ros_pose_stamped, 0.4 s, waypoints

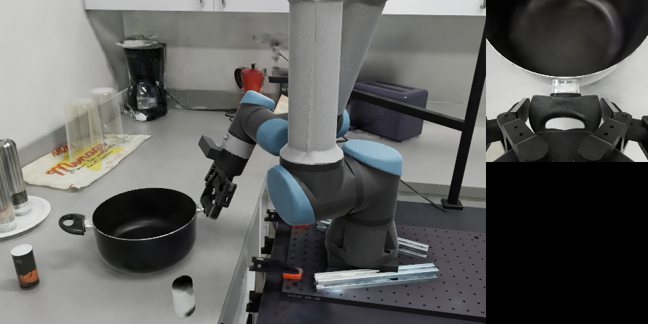R 361 -91 91, 39 22 -89, 47 -88 -1, 85. Camera 98 818 622, 18 -90 -40, -98 -19 0
pose: {position: {x: 0.3609, y: -0.0909, z: 0.0910}, orientation: {x: -0.944, y: -0.236, z: -0.221, w: 0.062}}
gripper: {position: 0.0848}

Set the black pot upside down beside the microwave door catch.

pose: {position: {x: 0.3658, y: -0.0899, z: 0.1110}, orientation: {x: -0.944, y: -0.235, z: -0.223, w: 0.061}}
gripper: {position: 0.0401}
